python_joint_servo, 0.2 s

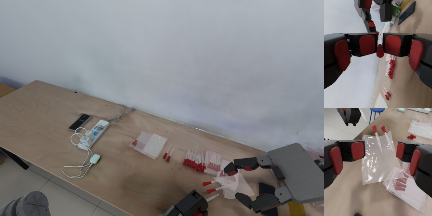R joints 117 -45 67 65 -74 90 -99, 392 -283 150, -1 83 -56, 100 3 2, 52. L joints 45 91 59 -101 58 89 -46, 330 -154 186, 60 -79 -14, -30 -6 -95, 1. Torso joints 592. Base. Camera 133 0 804, 75 0 -66, 0 -100 -1
right.servo_j([2.051, -0.778, 1.168, 1.133, -1.297, 1.572, -1.727])
right.gripper.move(0.052)
left.servo_j([0.792, 1.583, 1.028, -1.757, 1.004, 1.550, -0.801])
left.gripper.move(0.001)
torso.move(0.592)
base.move(0.000, 0.000, 0.000)

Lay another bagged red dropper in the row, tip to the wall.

right.gripper.move(0.041)
left.servo_j([0.807, 1.585, 1.009, -1.726, 1.010, 1.541, -0.824])
left.gripper.move(0.000)
